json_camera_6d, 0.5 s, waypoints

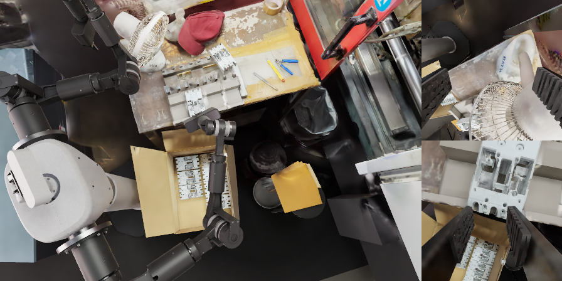R -55 -109 1267, -18 -23 96, 89 -45 6, 33. L -458 -412 1157, 0 22 98, 18 -96 21, 80. Camera 1342, 0 -20 -98
{"right": {"position": [-0.055, -0.109, 1.267], "rotation": [-0.415, -0.866, -0.281, 0.893, -0.447, 0.058], "gripper": 0.033}, "left": {"position": [-0.458, -0.412, 1.157], "rotation": [-0.983, -0.176, 0.041, 0.181, -0.960, 0.215], "gripper": 0.080}}

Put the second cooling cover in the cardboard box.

{"right": {"position": [-0.069, -0.166, 1.275], "rotation": [-0.197, -0.957, -0.212, 0.977, -0.211, 0.043], "gripper": 0.032}, "left": {"position": [-0.458, -0.412, 1.156], "rotation": [-0.984, -0.175, 0.040, 0.180, -0.960, 0.216], "gripper": 0.080}}
